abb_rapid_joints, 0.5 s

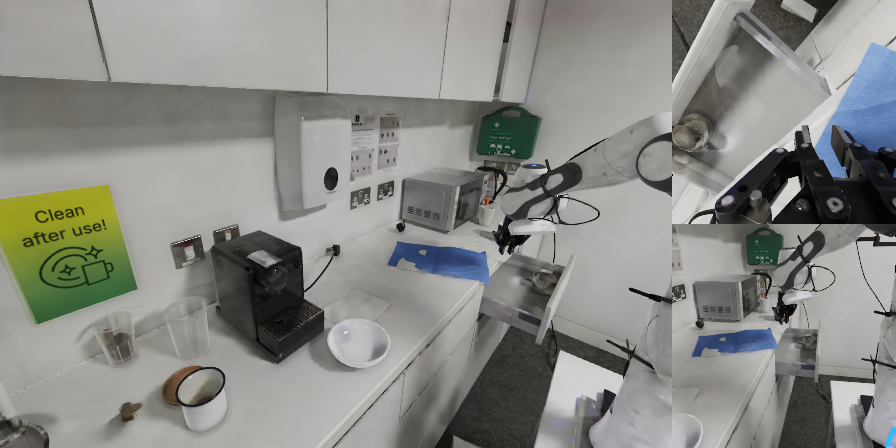R joints -2 0 -42 -129 -5 141 10, 402 -406 103, 11 -19 -98, 76 65 -5, 26. Camera 187 778 602, 63 -69 -36, -74 -68 0
MoveAbsJ [-2.3,-0.2,-42.0,-129.5,-5.2,140.7,9.6], vmax, fine, tool0;
g_MoveTo 25.6;

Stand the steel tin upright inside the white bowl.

MoveAbsJ [-8.4,10.3,-43.3,-119.7,7.7,138.8,-1.7], vmax, fine, tool0;
